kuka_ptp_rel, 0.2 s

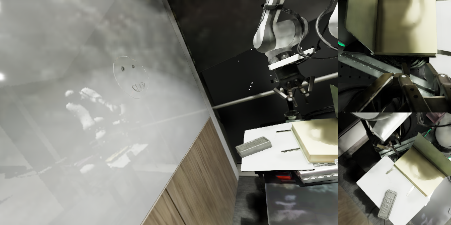R joints -30 -22 -25 -172 6 127 28, 162 -115 142, -6 48 -87, 99 11 -1, 30. Camera 226 604 444, 62 -76 -18, -74 -50 -44

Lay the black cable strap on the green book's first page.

PTP_REL {A1 3.71, A2 9.65, A3 -2.78, A4 1.97, A5 8.43, A6 6.34, A7 -7.78}
